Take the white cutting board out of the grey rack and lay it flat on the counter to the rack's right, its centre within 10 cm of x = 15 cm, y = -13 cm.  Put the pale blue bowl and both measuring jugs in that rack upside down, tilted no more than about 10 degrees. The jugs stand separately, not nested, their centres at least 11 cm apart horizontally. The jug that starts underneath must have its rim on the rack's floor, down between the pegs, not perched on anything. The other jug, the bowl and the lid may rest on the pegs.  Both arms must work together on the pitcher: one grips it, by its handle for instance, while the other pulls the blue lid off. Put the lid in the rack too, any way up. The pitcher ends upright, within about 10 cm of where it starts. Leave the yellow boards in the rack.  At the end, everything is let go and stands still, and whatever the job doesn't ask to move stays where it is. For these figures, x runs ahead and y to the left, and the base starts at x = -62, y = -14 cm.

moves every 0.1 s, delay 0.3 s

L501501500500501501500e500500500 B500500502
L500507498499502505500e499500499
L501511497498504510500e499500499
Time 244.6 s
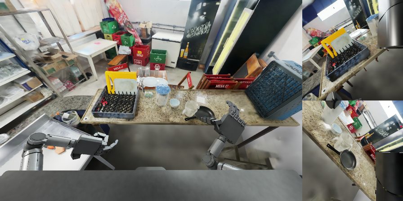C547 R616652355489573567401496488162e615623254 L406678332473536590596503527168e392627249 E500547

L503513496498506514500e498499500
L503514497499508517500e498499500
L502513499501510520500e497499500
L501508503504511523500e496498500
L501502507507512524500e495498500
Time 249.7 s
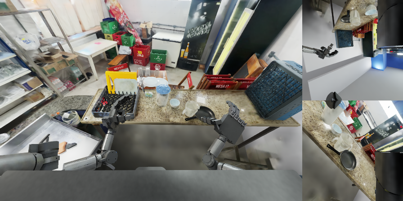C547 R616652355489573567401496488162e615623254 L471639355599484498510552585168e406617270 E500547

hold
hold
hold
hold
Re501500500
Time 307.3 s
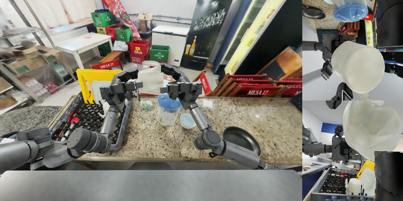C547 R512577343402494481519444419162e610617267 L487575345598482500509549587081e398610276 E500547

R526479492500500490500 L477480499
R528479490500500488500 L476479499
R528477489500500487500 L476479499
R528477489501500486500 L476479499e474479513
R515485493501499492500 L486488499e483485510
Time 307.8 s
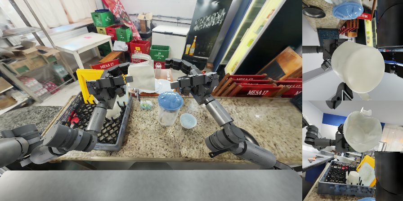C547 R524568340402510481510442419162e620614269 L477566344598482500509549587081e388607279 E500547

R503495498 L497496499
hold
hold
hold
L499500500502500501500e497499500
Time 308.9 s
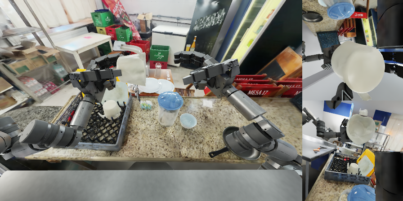C547 R533561337405525481501441419162e628606275 L468558343600491497506538592081e375598282 E500547

L495539490520506532500e463478488
L490554491517507536500e463476484
L480569493513506539500e465474482
L468580495510506540500e468473479
L455585497506504540500e471474477
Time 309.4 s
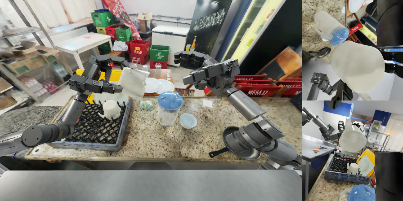C547 R533561337405525481501441419162e628606275 L467570338590542493507502600081e357589277 E500547

L442585499502502539500e475476476
L434577498499500536500e479478476
L431567497497498532500e483480477
L436553495496498526500e487484481
L449536496497498519500e491489485
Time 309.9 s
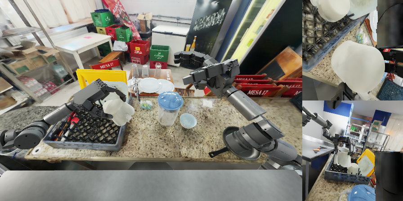C547 R533561337405525481501441419162e628606275 L446613335536593494517499598081e342575266 E500547

L469520497498499511500e495494491
L488508499499499504500e498498497
L497503500
hold
L498502500
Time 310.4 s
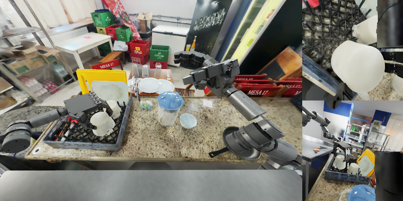C547 R533561337405525481501441419162e628606275 L421634333501599489513511599081e336569258 E500547

L498502500
L498501500
hold
hold
hold
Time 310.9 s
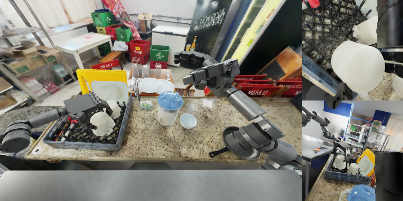C547 R533561337405525481501441419162e628606275 L421634333501599489513511599081e336569258 E500547

hold
L497505502500500499500
L495508503499500497500
L494511504499501497500
L496511504500501498500
L496512503500500499500e502510502
L498512502e502511501
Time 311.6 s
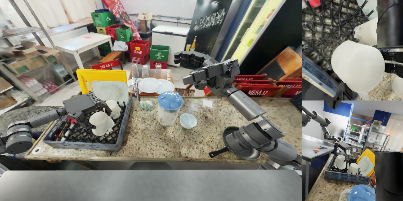C547 R533561337405525481501441419162e628606275 L418636334504599488512511599081e337569258 E500547

L499514500
L500514500
L500514500
L500514499
L500514499
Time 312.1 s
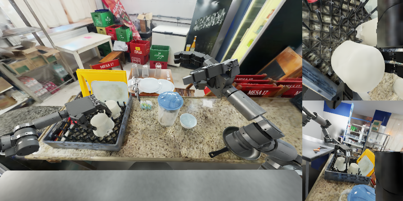C547 R533561337405525481501441419162e628606275 L417642335506599488513511599081e338572260 E500547

L500514500
L501514500
L501513499
L500511499
L500510500
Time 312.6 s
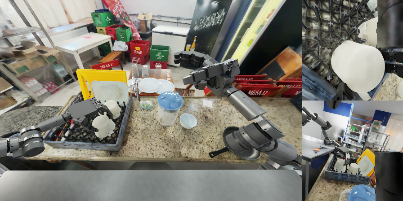C547 R533561337405525481501441419162e628606275 L417649336506599488513511599081e340576262 E500547

L501509500
L501507500
L500505500
L500503500
L500502499499500499539
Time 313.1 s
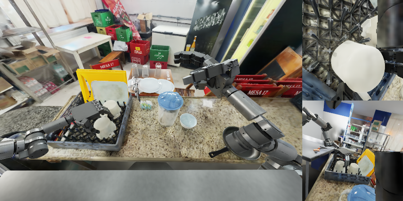C547 R533561337405525481501441419162e628606275 L417654336506599489513511599081e342579264 E500547

L500501499499500499539
L500498500500500500512
L500495500
L500488500
L500481500
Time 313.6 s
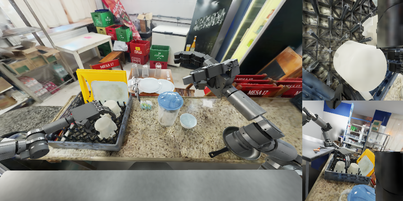C547 R533561337405525481501441419162e628606275 L417655336507599488513511598116e342579264 E500547

L504473501500500498500
L507468501500499495500
L511469501500498491500
L516471501499498488500
L520473500499497486505
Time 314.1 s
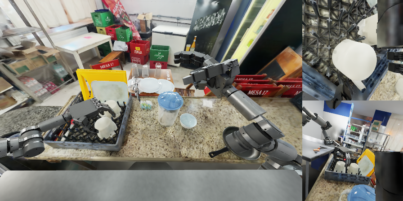C547 R533561337405525481501441419162e628606275 L419646335509599487514512598116e340575262 E500547

L523475500499496483505
L524476500498496482500
L524476500498497483500
L525475500498497483506
L524476500498496483506
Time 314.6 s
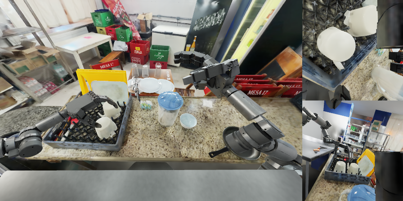C547 R533561337405525481501441419162e628606275 L428630336535593487510510599122e339576261 E500547

L522477499498497482500
L522479499499497482500
L521480500499496483500
L521480499498497483500
L520481500498497482504
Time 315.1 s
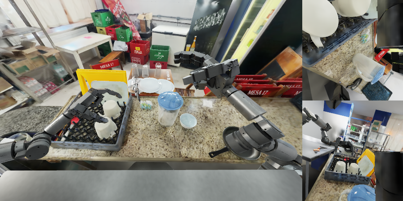C547 R533561337405525481501441419162e628606275 L441616336565575488507510599129e343583263 E500547

L521481500498497482500
L521481499498497483500
L520480499498496483500
L520480500498496482500
L521480500498497482500
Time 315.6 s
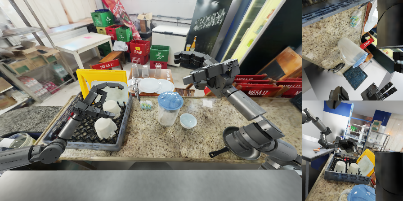C547 R533561337405525481501441419162e628606275 L452605336587549491504511599133e352595265 E500547

L521480500498497483504
L521479500499497482500
L521480499499497482500
L521481499498496483500
L521480500498496482500
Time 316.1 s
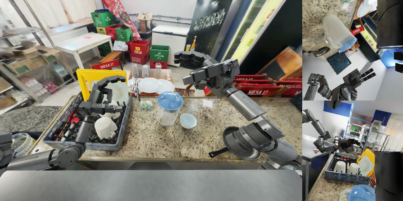C547 R533561337405525481501441419162e628606275 L462594336598521496501513599136e365607267 E500547

L520479500498497482500
L512488500499498490500
L504498500
hold
hold
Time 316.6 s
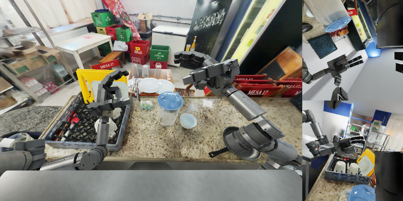C547 R533561337405525481501441419162e628606275 L473582337599486503499516599138e389617266 E500547

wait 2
R501514504500502496500e502501498
R503550515499505484500e509499496
R512594525497509469500e516497493
R530627528497511457500e521496490
R553641522497510451500e524495487
